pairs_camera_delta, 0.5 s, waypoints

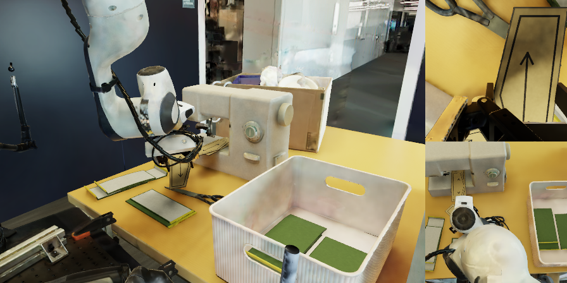R -101 80 1007, 14 74 65, -99 17 3, 70. Camera 493, 0 -94 -33

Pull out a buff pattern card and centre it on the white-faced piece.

position x=-39 y=+42 z=-71 rotation rx=-17.7 ry=-31.6 rz=-9.8 grip=-40
